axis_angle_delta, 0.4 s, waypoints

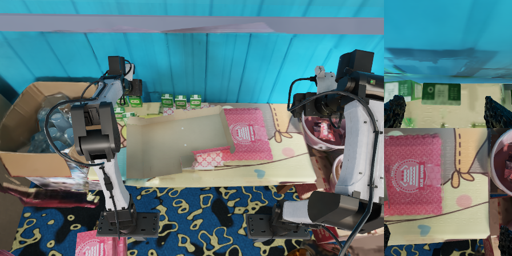R 277 -310 318, 47 -1 -88, -3 -100 0, 94. L 530 307 132, 64 -1 -77, 1 -100 2, 69. Camera -147 49 854, 55 -1 -83, 1 -100 1

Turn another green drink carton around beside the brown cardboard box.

right position: 0.0 0.0 0.0; gripper: 9.4
left position: -5.8 1.0 0.1; rotation: -0.07 0.96 0.28 24.0; gripper: 7.5
